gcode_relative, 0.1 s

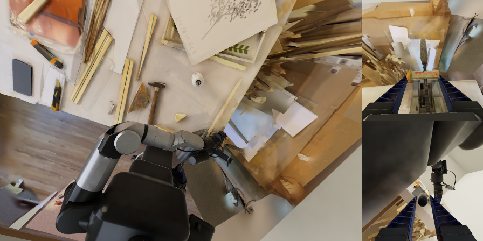R -8 -151 40, 90 35 26, 3 -64 76, 36. L 237 -297 34, -3 -77 -63, -100 4 0, 78. Camera 571 96 769, -38 -17 -91, 39 -92 1

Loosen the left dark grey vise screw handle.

T1 G91 G1 X0.0 Y-0.3 Z0.6 A-0.4 B0.0 C-0.1 S13.3
T2 G91 G1 X0.0 Y0.0 Z0.0 A0.0 B0.0 C0.0 S50.4
